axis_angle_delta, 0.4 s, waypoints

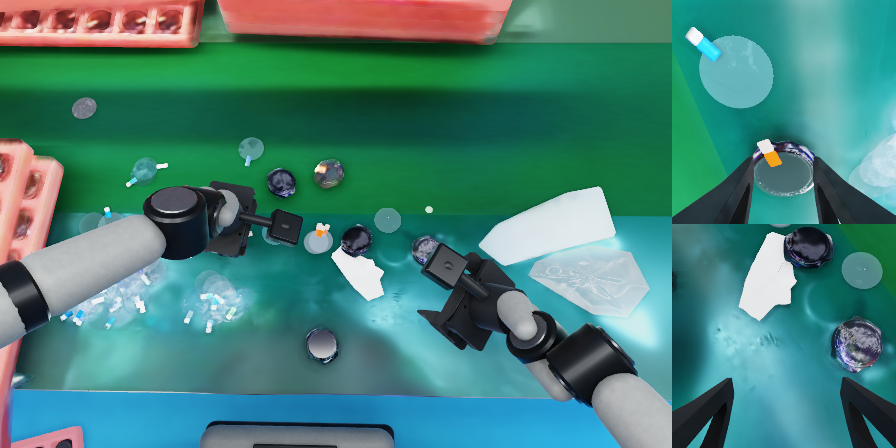R 401 -248 73, 32 53 -79, 85 -52 0, 67. L 495 52 34, 0 0 -100, -98 18 0, 37. Camera 257 -121 794, 32 2 -95, 1 -100 -2

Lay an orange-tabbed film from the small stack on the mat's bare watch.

right position: 0.0 0.0 0.0; gripper: 6.9
left position: 0.0 0.9 -0.6; rotation: 0.47 -0.22 -0.86 0.5; gripper: 3.2
